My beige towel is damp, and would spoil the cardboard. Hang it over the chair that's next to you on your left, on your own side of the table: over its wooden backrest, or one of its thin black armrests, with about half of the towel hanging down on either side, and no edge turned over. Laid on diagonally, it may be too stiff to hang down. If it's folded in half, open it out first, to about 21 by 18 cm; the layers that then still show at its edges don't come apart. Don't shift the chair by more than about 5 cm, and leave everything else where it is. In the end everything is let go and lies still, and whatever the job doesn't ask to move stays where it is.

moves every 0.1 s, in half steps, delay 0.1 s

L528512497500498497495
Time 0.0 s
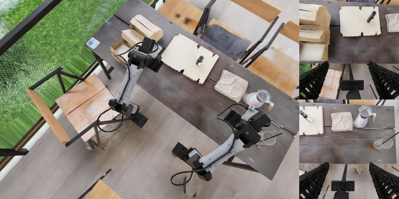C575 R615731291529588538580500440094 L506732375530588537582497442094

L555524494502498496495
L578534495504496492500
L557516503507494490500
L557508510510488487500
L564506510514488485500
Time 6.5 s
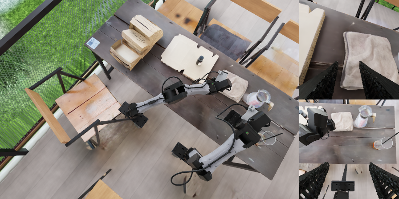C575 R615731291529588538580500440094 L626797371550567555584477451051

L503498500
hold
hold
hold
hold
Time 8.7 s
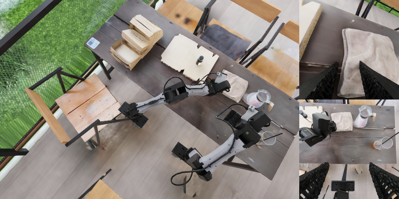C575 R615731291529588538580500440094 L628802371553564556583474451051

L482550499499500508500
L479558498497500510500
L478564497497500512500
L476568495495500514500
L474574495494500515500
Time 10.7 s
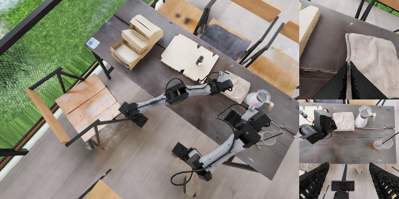C575 R615731291529588538580500440094 L631801373551565557584475452009

L489516496495502506493
L490514497496502505493
L493510498
L495510496
L495508496
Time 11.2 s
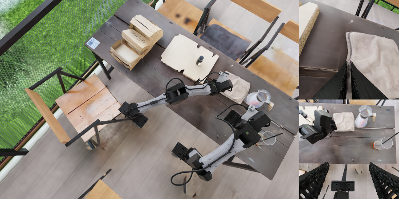C575 R615731291529588538580500440094 L630802372551566555584476452009

L493508498
L494508499
L494506499
L496506498
L496504498
L496504498
L496504498
L496470498498500497493
L498436497496498491493
L499404498495498484493
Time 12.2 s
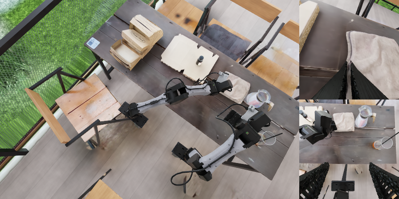C575 R615731291529588538580500440094 L630802372551567555584476452009

L503370500495498476493
L505340504497496470493
L513346510501494467493
L516326515503492463493
L516352515505494466493
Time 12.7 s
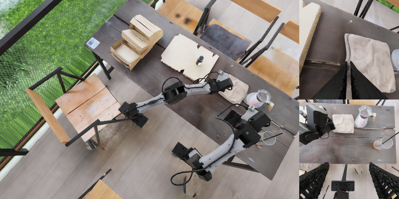C575 R615731291529588538580500440094 L628794369553568550583470453009

L511334514504492462493
L512346516505492464493
L513358518506492468493
L510334517507490462493
L510352517507492465493
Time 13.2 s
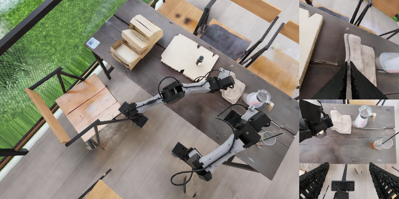C575 R615731291529588538580500440094 L627786369555567550582466455009

L511354519508492467493
L507318517509490458493
L507332517509492461493
L507344517508492464493
L502320516508490457493
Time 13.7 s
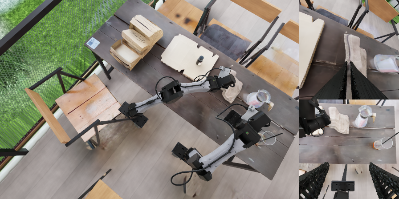C575 R615731291529588538580500440094 L627777369558564550581460456009

L504340515507490462493
L504354515508492464493
L491328514507488460493
L492340513509490461493
L494348515508490464493
